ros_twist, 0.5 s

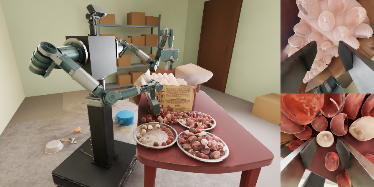R 407 100 25, -1 28 -96, 54 -81 -24, 39. L 450 374 327, 0 0 -100, -58 -82 0, 40. Camera 672 -925 578, -32 88 -34, 94 34 0

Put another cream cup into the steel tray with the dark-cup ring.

right_twist: {linear: {x: -0.002, y: 0.001, z: 0.001}, angular: {x: 0.01, y: 0.00, z: 0.00}}
right_gripper: {position: 0.029}
left_twist: {linear: {x: 0.000, y: 0.000, z: 0.000}, angular: {x: 0.00, y: 0.00, z: 0.00}}
left_gripper: {position: 0.040}
